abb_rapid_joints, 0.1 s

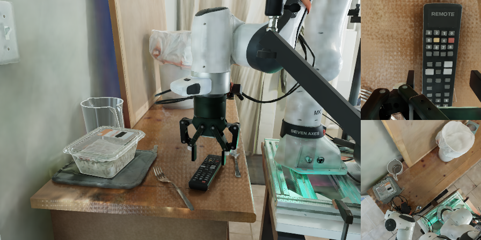R joints 8 -9 42 -152 12 144 -40, 273 312 42, -1 -2 -100, -99 17 0, 69. Camera 215 1003 356, 17 -94 -29, -98 -18 0
MoveAbsJ [7.7,-8.7,42.4,-152.1,12.0,143.8,-39.9], vmax, fine, tool0;
g_MoveTo 69.4;

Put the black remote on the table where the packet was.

MoveAbsJ [6.6,-4.9,43.0,-153.7,9.1,149.4,-37.9], vmax, fine, tool0;
g_MoveTo 69.2;
